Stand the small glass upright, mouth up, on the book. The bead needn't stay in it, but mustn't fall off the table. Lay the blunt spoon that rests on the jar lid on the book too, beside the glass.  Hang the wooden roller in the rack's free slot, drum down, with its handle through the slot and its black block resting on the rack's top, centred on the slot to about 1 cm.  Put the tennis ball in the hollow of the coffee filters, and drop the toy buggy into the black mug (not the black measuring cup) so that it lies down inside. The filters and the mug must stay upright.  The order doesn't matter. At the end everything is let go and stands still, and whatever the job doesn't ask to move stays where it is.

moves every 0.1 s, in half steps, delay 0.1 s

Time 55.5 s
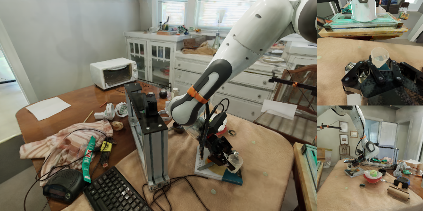C530 R575628350568551447439498421049e589499346

R493526500
R492522502
R492520502497500501525
R490518501497500501525
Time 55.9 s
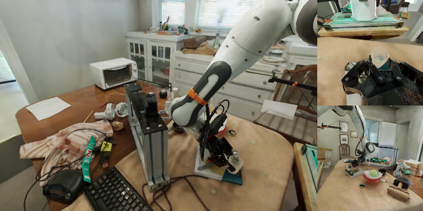C530 R575629350568551447439499421049e588500346

R490516501497500501525
R492514502497500501518
R493508500497500501508
R496504500
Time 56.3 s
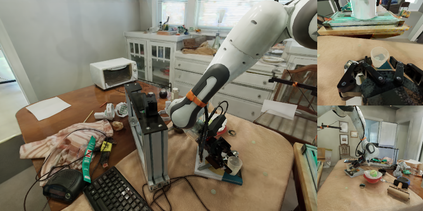C530 R575631351568551447439499421074e588501346

R497498498
R499496497
R499494497
R502494497
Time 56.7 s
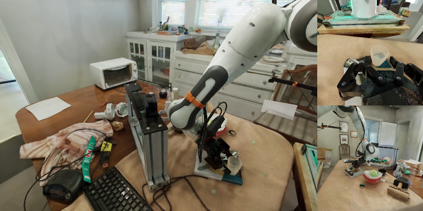C530 R574632351568550447440498420074e587502346

R502494497
R502494497
R501494498
R501496498
R499496497
hold
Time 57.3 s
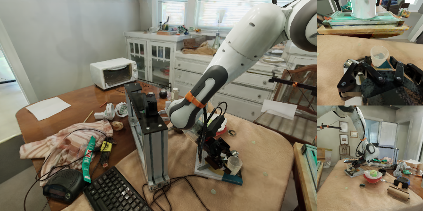C530 R574631351568550446439498421074e587502347

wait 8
R499490502
R497482505
R484452514
R476426520
